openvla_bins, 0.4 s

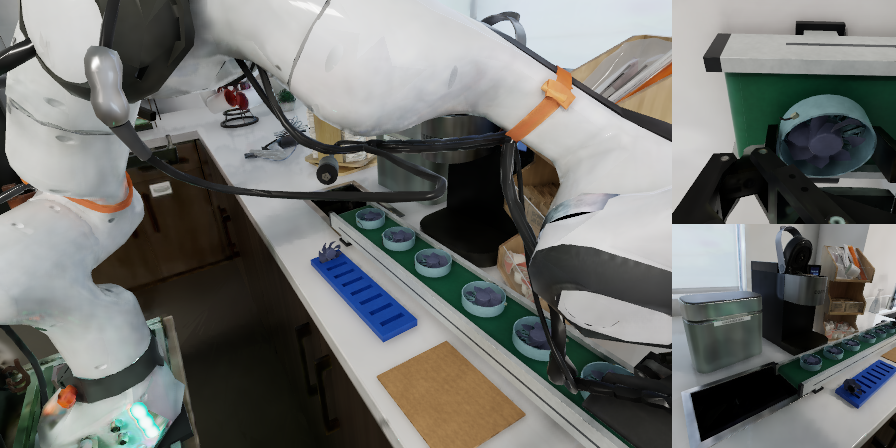R 370 230 391, 39 73 56, -46 -38 81, 65. Camera 488, -10 -87 -48

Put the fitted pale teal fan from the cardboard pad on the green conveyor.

128 128 128 128 128 128 75
